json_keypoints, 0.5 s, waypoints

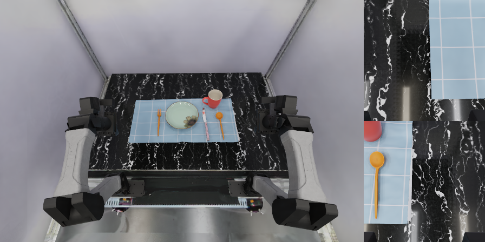R 223 -332 188, 55 0 -84, 2 -100 1, 27. L 220 339 173, 49 1 -87, 0 -100 -1, 30. Camera -116 9 853, 51 1 -86, 0 -100 -1
{"right": {"points": [157.7, -331.8, 288.3, 223.0, -308.2, 187.6, 223.7, -355.4, 188.1]}, "left": {"points": [160.3, 337.6, 277.6, 219.8, 314.2, 173.0, 219.5, 364.4, 173.7]}}

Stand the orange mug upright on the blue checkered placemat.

{"right": {"points": [161.4, -335.4, 278.0, 221.9, -311.7, 174.3, 222.2, -359.7, 174.6]}, "left": {"points": [160.7, 338.2, 276.6, 220.7, 313.5, 172.4, 220.6, 365.1, 172.9]}}
